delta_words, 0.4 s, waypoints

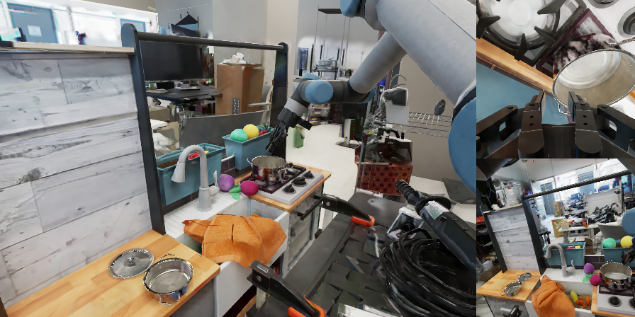R 124 308 983, -51 86 -8, 5 -6 -100, 30. Camera 550, 0 34 94, 100 0 0

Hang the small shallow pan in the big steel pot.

R left 83 up 31 near 96 tipaway 2 ccw 11 tipright 5 open 1
